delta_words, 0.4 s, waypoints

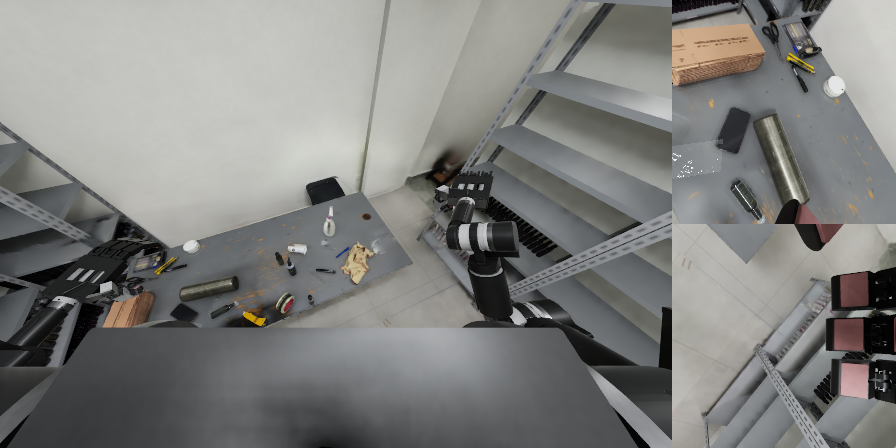R 484 545 514, -15 63 76, 99 4 16, 40, tips -23 92 160, -33 131 159, -39 153 137, -35 171 109. L -741 696 262, 65 63 42, 67 -21 -71, 122, tips -34 -91 164, 68 -223 214, 64 -250 188, 62 -267 155. Base. Camera 1205, 1 79 61, 100 -1 0

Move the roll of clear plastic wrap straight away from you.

R right 0 tipaway 0 close 1t500500499i500499499m500500500r500500500 L right 0 tipaway 0t500500500i500500500m500500500r500500500 B519499487
